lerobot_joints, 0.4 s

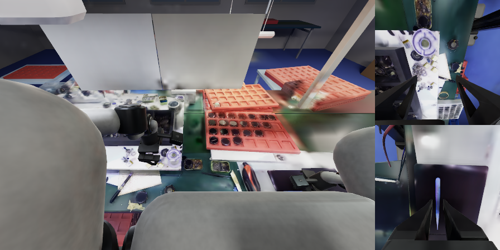R joints -9 99 -51 -102 -3 -18 -33, 257 -417 25, -1 26 -97, 100 3 0, 23. L joints -55 75 -75 -143 -5 57 -57, 341 182 192, -1 -1 -100, -100 -1 1, 84. Torso joints 639. Base. Camera 65 60 634, 69 0 -72, 0 -100 0
{"right_j1.pos": -9.5, "right_j2.pos": 98.7, "right_j3.pos": -50.5, "right_j4.pos": -102.4, "right_j5.pos": -3.4, "right_j6.pos": -17.6, "right_j7.pos": -33.1, "right_grip.pos": 26, "left_j1.pos": -55.0, "left_j2.pos": 75.2, "left_j3.pos": -74.6, "left_j4.pos": -143.1, "left_j5.pos": -4.9, "left_j6.pos": 57.5, "left_j7.pos": -57.2, "left_grip.pos": 94, "t1.pos": 638.9, "forward.pos": 0.0, "left.pos": 0.0, "turn_left.pos": 0.0}

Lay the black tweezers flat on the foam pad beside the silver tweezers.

{"right_j1.pos": -16.6, "right_j2.pos": 105.8, "right_j3.pos": -55.3, "right_j4.pos": -118.6, "right_j5.pos": 0.4, "right_j6.pos": -6.6, "right_j7.pos": -33.5, "right_grip.pos": 26, "left_j1.pos": -57.2, "left_j2.pos": 84.3, "left_j3.pos": -85.6, "left_j4.pos": -144.9, "left_j5.pos": 3.2, "left_j6.pos": 54.5, "left_j7.pos": -43.9, "left_grip.pos": 80, "t1.pos": 638.9, "forward.pos": 0.0, "left.pos": 0.0, "turn_left.pos": -0.1}
